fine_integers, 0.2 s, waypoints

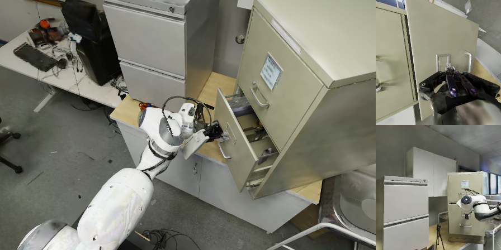R 624 -218 333, 55 -67 -50, -33 38 -86, 0. Camera 110 -346 1106, 51 30 -81, 50 -87 -1
62413,-21752,33346,-8453,23217,-13431,0

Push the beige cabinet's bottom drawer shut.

62709,-21936,33372,-8400,23207,-13462,0
